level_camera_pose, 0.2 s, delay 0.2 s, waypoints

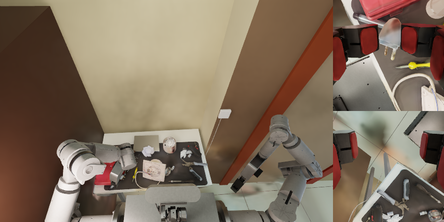R 451 1053 382, -5 100 -6, -77 -8 -64, 106. L -293 1181 456, -23 97 7, 40 3 92, 14. Camera 1259, 1 75 66, 100 -1 0
R613763345495600494423492436106 L427795364477597507540503592014

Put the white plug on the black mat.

L434808360477597506535503594006
